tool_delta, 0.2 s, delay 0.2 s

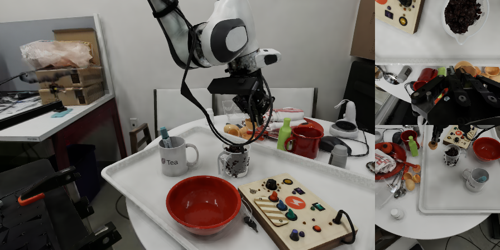R 194 259 605, 26 96 8, -65 12 75, 7. Camera 396, -3 39 92, 100 7 0

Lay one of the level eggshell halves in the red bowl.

R571487477495512499494
